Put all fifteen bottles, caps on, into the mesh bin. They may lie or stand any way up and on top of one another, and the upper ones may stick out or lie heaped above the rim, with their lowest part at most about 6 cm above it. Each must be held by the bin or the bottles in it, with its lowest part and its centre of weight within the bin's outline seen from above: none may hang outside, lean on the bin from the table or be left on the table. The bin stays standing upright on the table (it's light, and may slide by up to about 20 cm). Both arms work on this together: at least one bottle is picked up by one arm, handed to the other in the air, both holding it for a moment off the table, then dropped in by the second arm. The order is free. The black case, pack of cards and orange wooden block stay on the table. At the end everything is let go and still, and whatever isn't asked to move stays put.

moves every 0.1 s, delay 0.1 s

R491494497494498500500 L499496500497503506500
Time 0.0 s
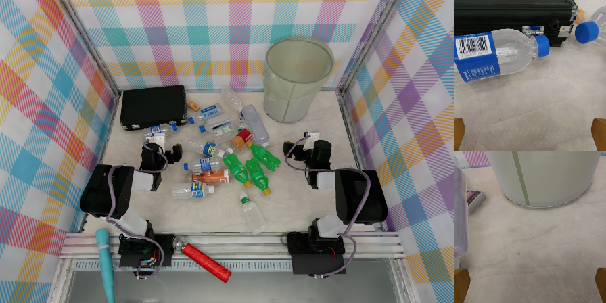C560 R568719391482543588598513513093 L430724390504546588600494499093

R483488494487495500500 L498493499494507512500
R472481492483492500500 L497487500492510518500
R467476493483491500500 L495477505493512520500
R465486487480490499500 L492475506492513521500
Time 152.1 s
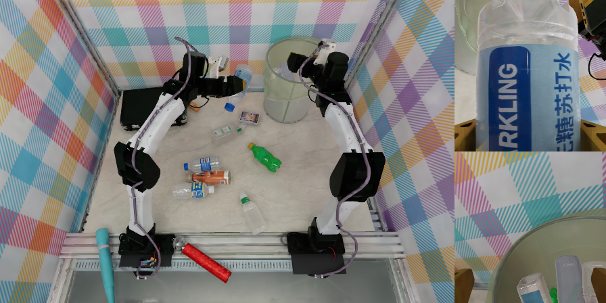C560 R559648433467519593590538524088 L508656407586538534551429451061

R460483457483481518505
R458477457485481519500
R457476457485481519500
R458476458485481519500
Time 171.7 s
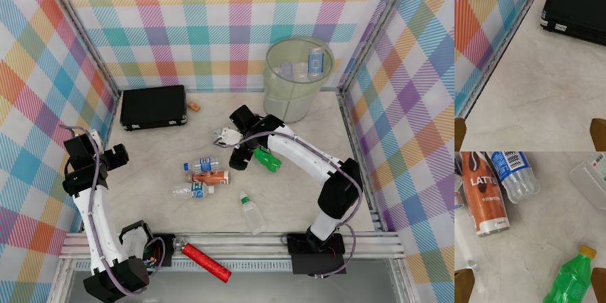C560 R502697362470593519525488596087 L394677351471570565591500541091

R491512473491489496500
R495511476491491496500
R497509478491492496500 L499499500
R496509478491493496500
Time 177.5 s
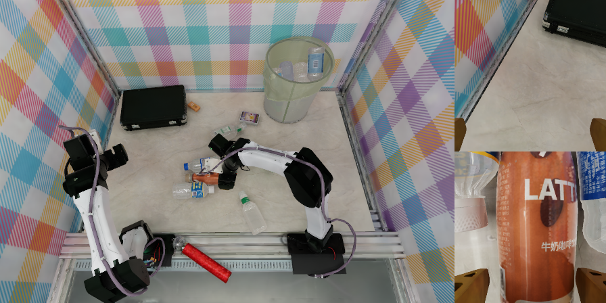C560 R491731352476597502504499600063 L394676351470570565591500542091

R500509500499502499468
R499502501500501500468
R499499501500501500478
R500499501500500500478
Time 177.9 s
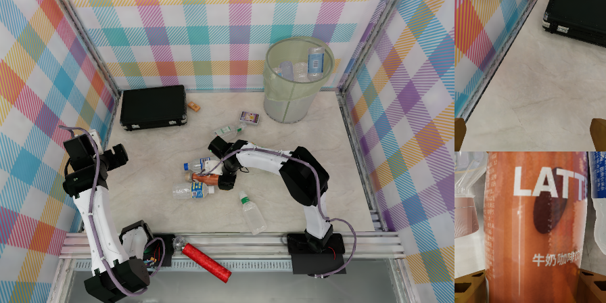C560 R491733352477597501506500600054 L394676351470570565591500542091

R500499501500500500478
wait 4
R500479501503500504490
R500459501507500509490
R507440510510505512490
R514424519513510515490
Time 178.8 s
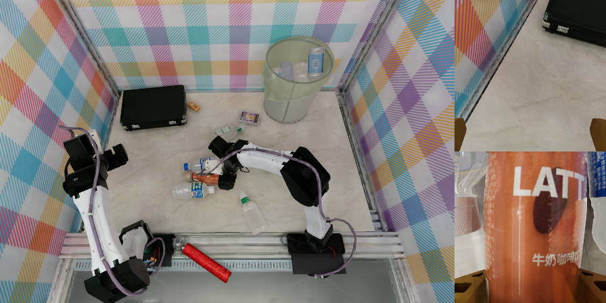C560 R491728352474596504506498600054 L394676351470570565591500542091

R521421528514515516490
R530429534512519515490
R535438535511520513490
R534441534511520512490
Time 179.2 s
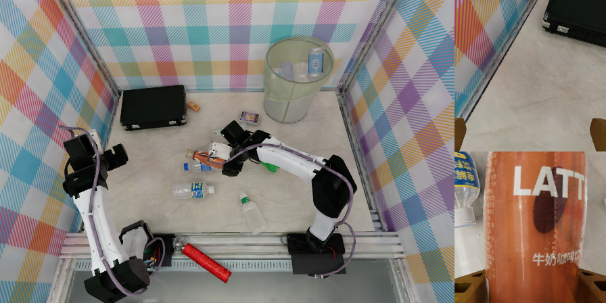C560 R496706362460589521522487597054 L394676351470570565591500542091

R533440533512520512490
R532436534513521513490
R532431537514521514490
R531425540516521514490
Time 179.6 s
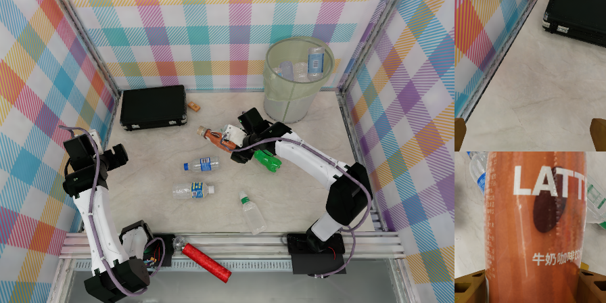C560 R505694371457583534541484590054 L394676351470570565591500542091

R522438530514515511490
R523438528514515511490
R525437529514516511490
R531429535516519513490
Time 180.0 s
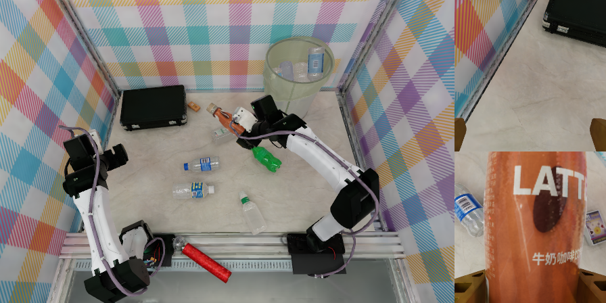C560 R511682380456577547555482582054 L394676351470570565591500542091

R526437527515515511490
R526437526515515511490
R527435528515515511490
R532427535517517513490
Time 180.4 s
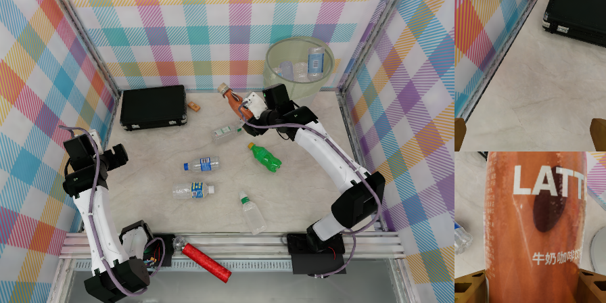C560 R517671388457569558567481572054 L394676351470570565591500542091

R536428538518519512490
R535436538516519511490
R533443538515518511490
R532446541514518511490
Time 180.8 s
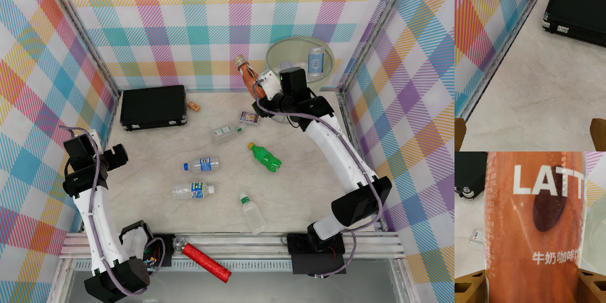C560 R526655398461558572579481558054 L394676351470570565591500542091

R534451541514517510490
R534452540515517510490
R526460529513513508490
R526461529514513508490
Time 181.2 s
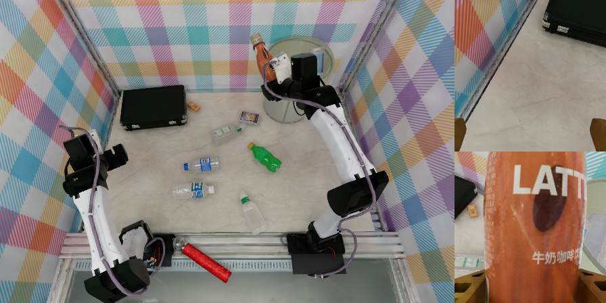C560 R535649409468552579588485545054 L394676351470570565591500542091

R527461532514513508490
R533463538515515508490
R537466541516516508490
R536472540515515508490
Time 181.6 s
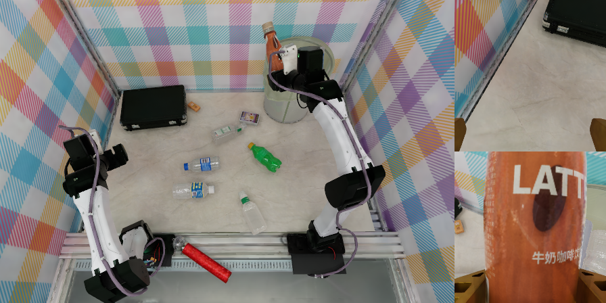C560 R542648419475548584593489534054 L394676351470570565591500542091

R535474539516514508490
R534476539516514508490
R534478538517513508490
R534483537517513507490
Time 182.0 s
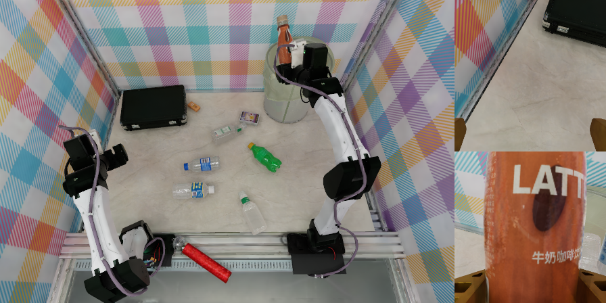C560 R549649428481543588597493525054 L394676351470570565591500542091

R534489536516512506490
R526490526513510504490
R524493524512509504490
R522492521512508504490
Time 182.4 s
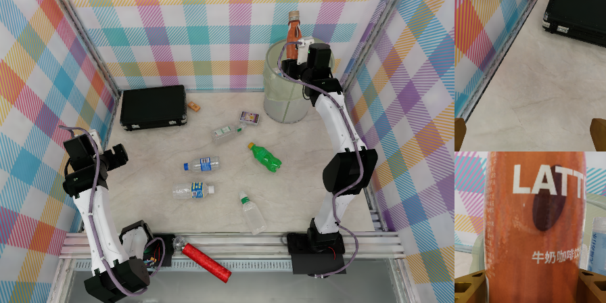C560 R556653437486537592599496517054 L394676351470570565591500542091

R523492521513508503490
R521491517511507502490
R519491515511507502490
R517489513510506502490
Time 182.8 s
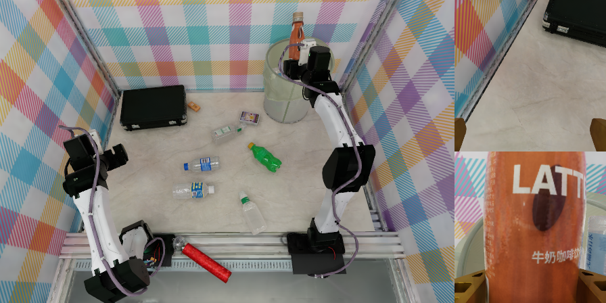C560 R558656440488534593599498514054 L394676351470570565591500542091

R517490512510506502490
R518491511509506501490
R517492510509506501490
R516492510509506501490
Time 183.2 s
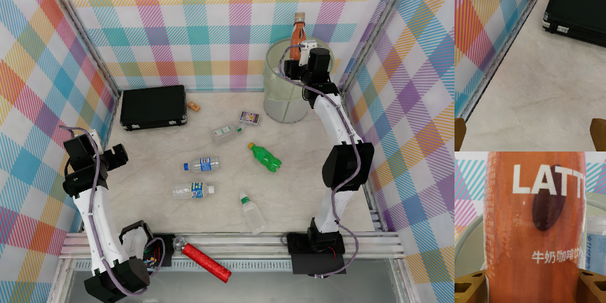C560 R560658442489532594599499512054 L394676351470570565591500542091

R516491510509506501490
R517490510509506501490
R517488508508506501529
R516486506508505500529
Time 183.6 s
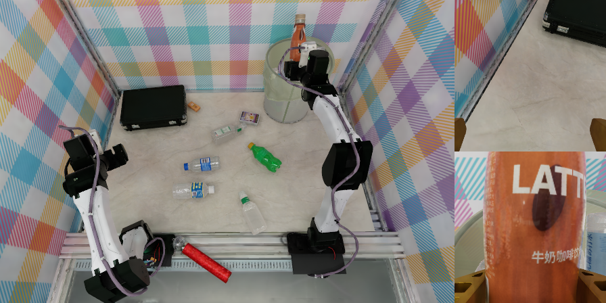C560 R561660444489531594599500511070 L394676351470570565591500542091

R514485505508505500521
R513487504507505500500
R513488504506505500500
R513489504506505500500
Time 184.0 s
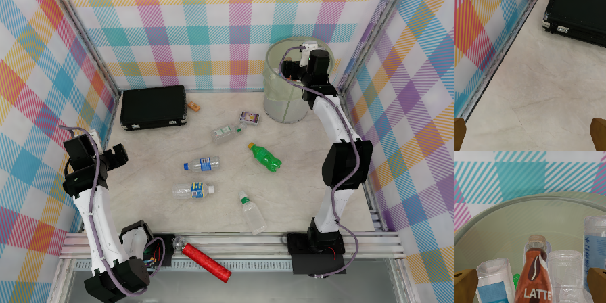C560 R561659444490529595599500511081 L394676351470570565591500542091

R511489503506504500500
R508491502504503500500
R504494501
R501494500
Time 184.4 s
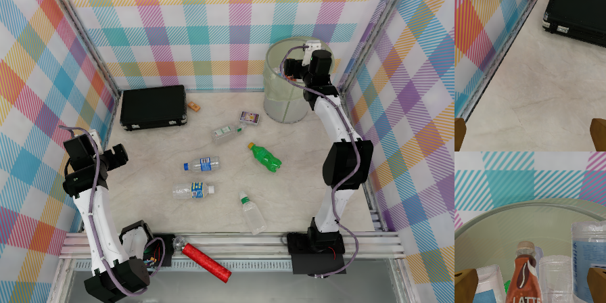C560 R564658445494526596600499507081 L394676351470570565591500542091

R499496500
R499497500
R499497499
R499497499
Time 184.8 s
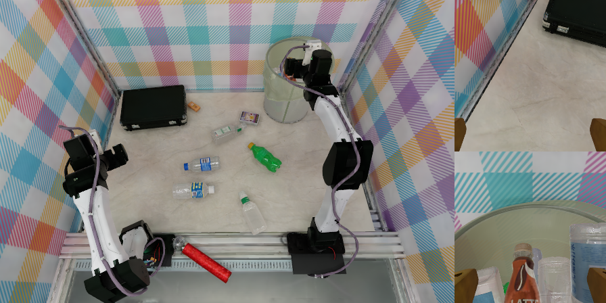C560 R564657445494525597600499506081 L394676351470570565591500542091

R499497499
R499497500
R499497500
R499497499
R499497500
R499497500
R499497500
R499497500
R499499499
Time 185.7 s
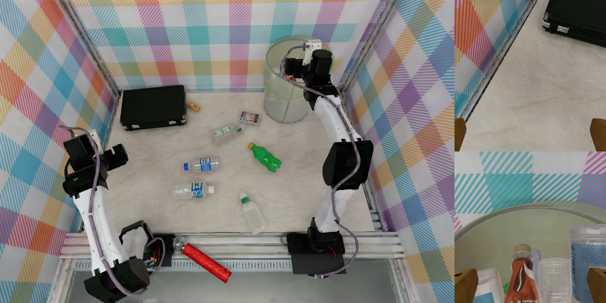C560 R564656445494525597600499506081 L394676351470570565591500542091

R499500499
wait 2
R492498488496497497500
R484496476492494494500
R477493466490491492500
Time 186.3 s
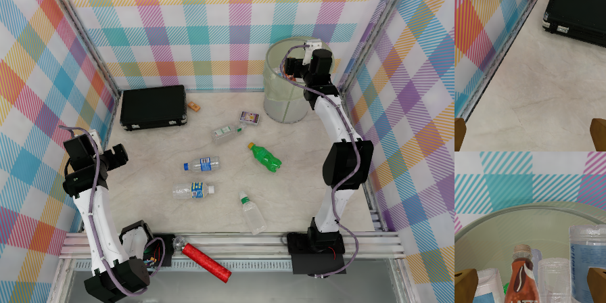C560 R564659445494529596600499507081 L394676351470570565591500542091

R470484458490488491500
R466479455492486491500
R466481454492486491500
R466489455492485491500
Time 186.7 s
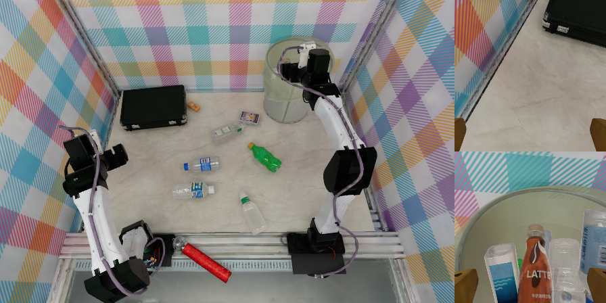C560 R557655434488538592599493515081 L394676351470570565591500542091

R465496456491484491500
R464502457491484491500
R464505457491483492500
R464508457491483492500
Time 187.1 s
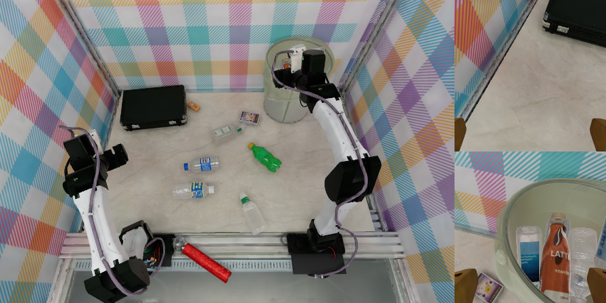C560 R547654424481546587596488527081 L394676351470570565591500542091

R465513458491483493500
R466519458491483493500
R466525459491483493500
R467529459491484493505
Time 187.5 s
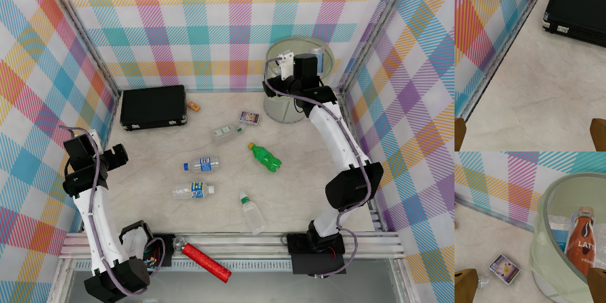C560 R537657415472552581591486540081 L394676351470570565591500542091

R467528460492484493505
R468527461492484494500
R469525461493484494500
R470525461493484494500
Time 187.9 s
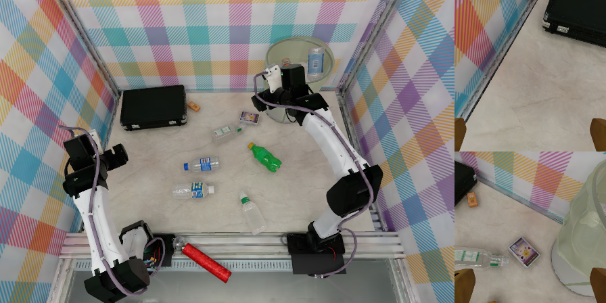C560 R527664406466559573584485552085 L394676351470570565591500542091

R470526460493484494500
R470525459493483494500
R471526459492483494500
R471525459492483494505
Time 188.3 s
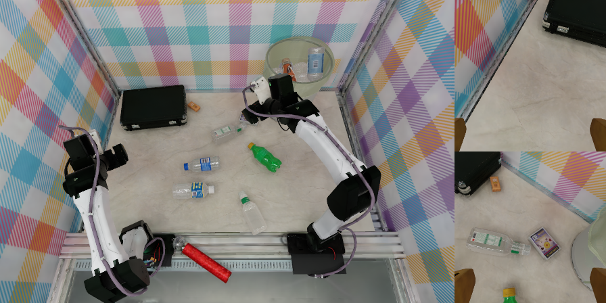C560 R518670397460564565576484562085 L394676351470570565591500542091

R472526458492483494505
R472527457492483494500
R473527457492483494500
R474526457492483493500
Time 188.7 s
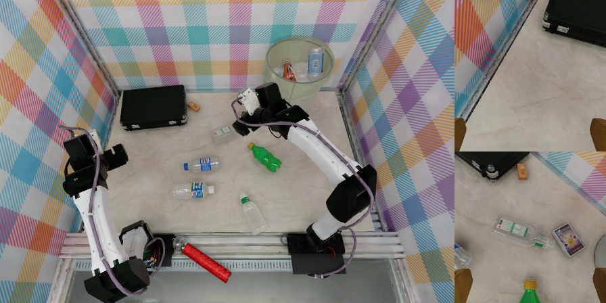C560 R507677387455570555566484574090 L394676351470570565591500542091

R474526457492483493500
R474528456491483493500
R475532456490482492500
R475535457489482491500
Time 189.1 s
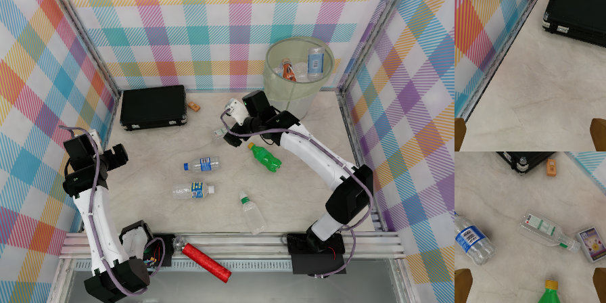C560 R499679379451573548556484581090 L394676351470570565591500542091

R475538457489482490500
R474540458489482489500
R474538458489482489500
R475534458490482489500
